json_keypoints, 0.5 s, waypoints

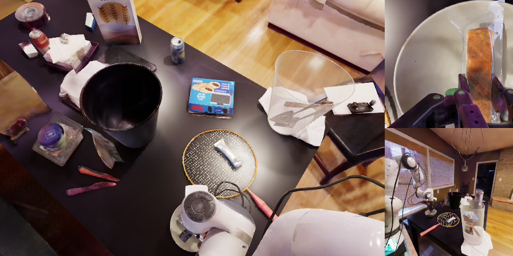R 431 179 68, -1 2 -100, -13 99 2, 25. Camera 373 244 959, 35 -30 -89, -65 -76 0
{"arm": {"points": [431.9, 176.9, 188.3, 434.0, 156.7, 67.8, 428.2, 201.6, 68.7]}}

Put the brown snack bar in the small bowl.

{"arm": {"points": [426.6, 178.4, 173.5, 427.7, 168.5, 53.5, 425.3, 188.5, 53.5]}}
